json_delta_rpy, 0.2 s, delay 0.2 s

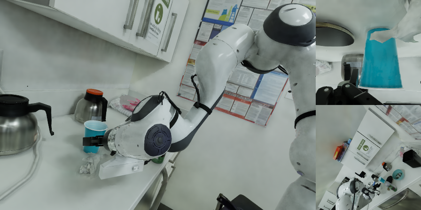R 557 270 94, 86 -8 -51, 9 100 -1, 88. Camera 48 544 411, 69 -69 -22, -63 -72 29

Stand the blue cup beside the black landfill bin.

{"arm": {"position": {"x": 13.9, "y": -2.8, "z": -5.8}, "rotation": {"roll": 0.0, "pitch": 0.0, "yaw": 0.1}}}
